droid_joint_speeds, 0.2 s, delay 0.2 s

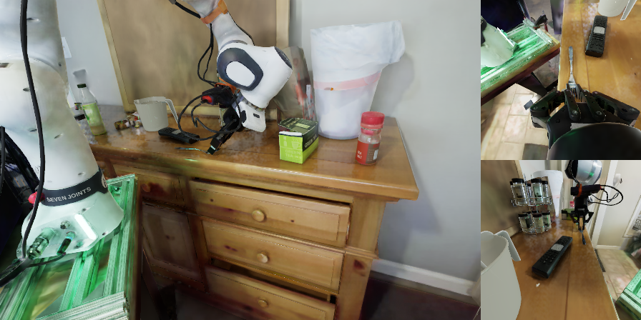R joints 9 14 -3 -136 29 115 26, 350 133 22, -51 40 -76, 65 76 -3, 21. Camera 227 -579 348, 25 85 -46, 94 -32 -8

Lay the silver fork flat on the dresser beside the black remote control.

[-0.01, 0.01, 0.01, 0.00, 0.00, 0.01, 0.00, 1.00]
